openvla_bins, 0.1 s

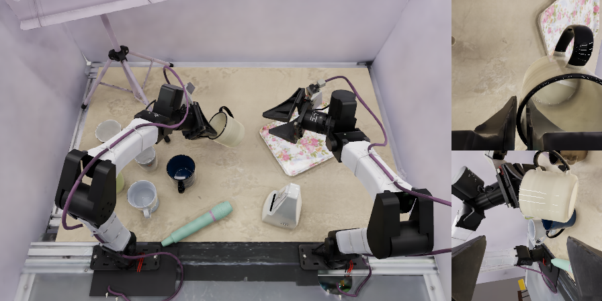R 128 -81 873, -85 -29 43, 29 42 86, 86. L -44 -59 970, 62 -6 78, 72 -34 -60, 7. Camera 966, 0 -47 -88

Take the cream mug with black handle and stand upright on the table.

131 129 127 129 134 126 255 126 130 131 128 115 135 0
